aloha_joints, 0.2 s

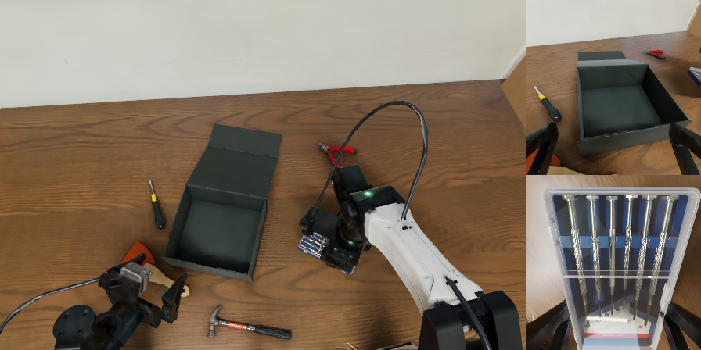R joints 10 88 58 -59 -6 -53, 251 -191 86, -1 10 -99, 87 -48 -6, 70. L joints 1 10 10 -21 31 5, 214 171 163, 82 -49 -31, -48 -87 10, 91. Camera 42 -17 870, 46 -3 -89, -7 -100 0
[0.011, 0.167, 0.181, -0.360, 0.543, 0.082, 1.00, 0.168, 1.533, 1.011, -1.031, -0.108, -0.920, 0.77]

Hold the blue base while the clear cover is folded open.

[-0.065, 0.483, 0.205, 0.081, 0.895, 0.098, 1.00, 0.222, 1.473, 1.170, -1.145, -0.342, -1.226, 0.65]
